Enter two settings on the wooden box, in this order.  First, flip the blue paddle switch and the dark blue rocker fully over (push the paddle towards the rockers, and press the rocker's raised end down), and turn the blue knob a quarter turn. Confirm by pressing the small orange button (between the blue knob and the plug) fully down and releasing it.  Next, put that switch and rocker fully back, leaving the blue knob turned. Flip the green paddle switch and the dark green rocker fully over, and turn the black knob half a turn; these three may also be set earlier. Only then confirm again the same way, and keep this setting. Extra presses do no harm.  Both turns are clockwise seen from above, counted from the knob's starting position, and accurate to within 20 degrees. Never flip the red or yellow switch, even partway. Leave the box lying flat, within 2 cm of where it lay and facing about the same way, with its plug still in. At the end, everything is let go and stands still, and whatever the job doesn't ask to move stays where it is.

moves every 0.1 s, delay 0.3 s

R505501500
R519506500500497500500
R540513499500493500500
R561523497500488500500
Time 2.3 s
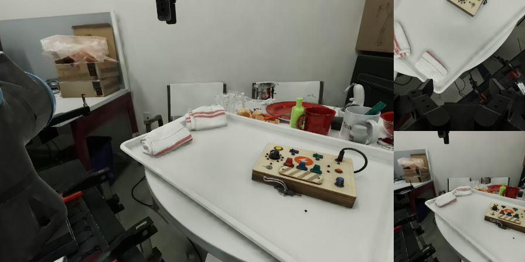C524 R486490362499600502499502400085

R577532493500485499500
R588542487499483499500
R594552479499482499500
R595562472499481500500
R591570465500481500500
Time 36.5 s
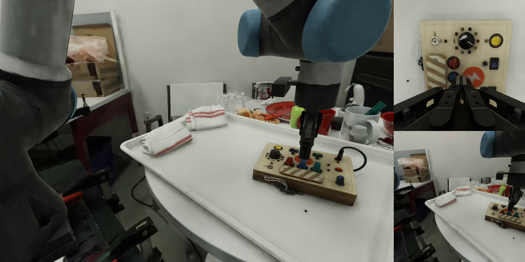C524 R556561351500600500550500587001

R498501496
R498500497
R503496503
R508491509
R507492508
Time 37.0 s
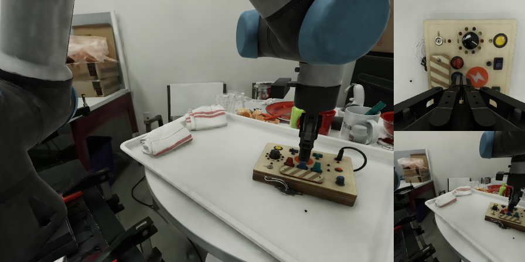C524 R556561349500600500550500587001

R503497504
hold
hold
hold
R516505493
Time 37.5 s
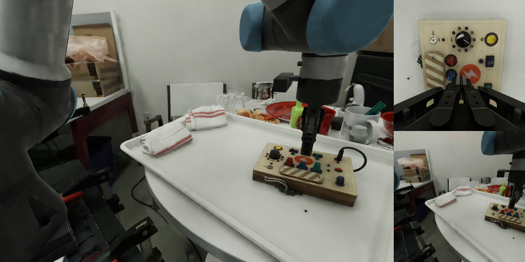C524 R558559352500600500550500587001

R546514479
R558518472
R538513481
R511505493
hold
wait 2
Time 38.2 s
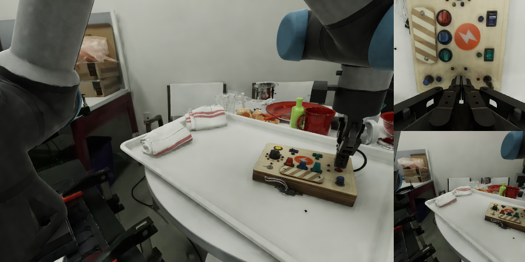C524 R573563345500600500550500587001

R500502499
R499503499
R499503499
R499503499
R500503499
R500503499
R500503499
R500502499
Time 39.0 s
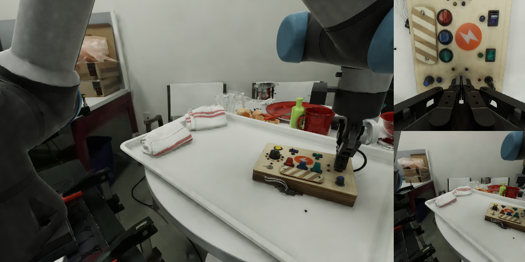C524 R573564344500600500550500587001

R499502499
R499502499
R499502499
hold
R500502500
R500502500
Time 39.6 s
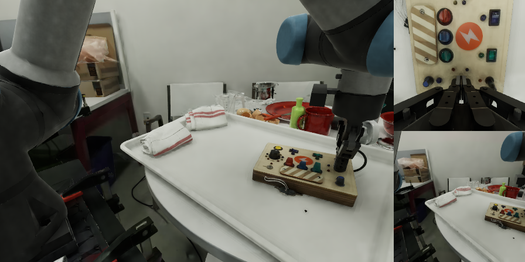C524 R573564344500600500550500587001

R500500500
hold
R500499500
hold
R500492500
R500484500
R501468500
R502456500
R502451500500500499540
R502453500500500499540
R502470500500500499540
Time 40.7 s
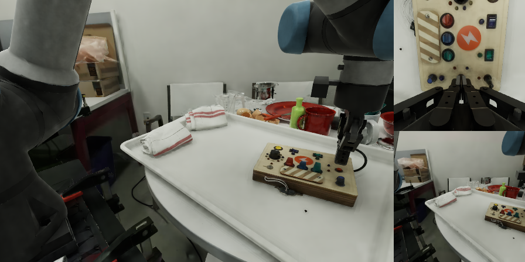C524 R573558344499600500550501587001

R502484500500500499540
R501495500500500499540
R501496500500500499540
R501497500500500499530
R501499500500500500518
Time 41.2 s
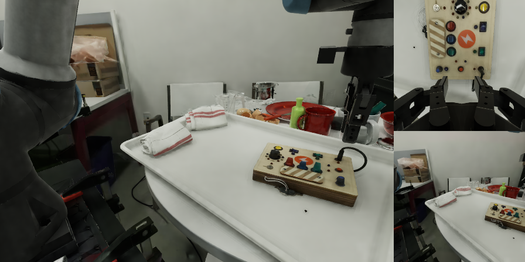C524 R573545344499600500550500587048

R500499500500500500505
hold
hold
hold
hold
